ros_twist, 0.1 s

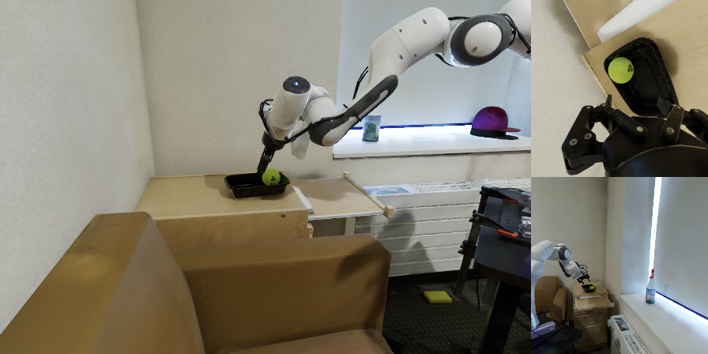R 821 243 105, 52 -29 -80, -25 85 -47, 88. Camera 183 1073 424, 57 -75 -33, -80 -61 0

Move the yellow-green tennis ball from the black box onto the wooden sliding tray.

twist: {linear: {x: 0.035, y: -0.105, z: -0.085}, angular: {x: 0.00, y: 0.00, z: 0.00}}
gripper: {position: 0.088}
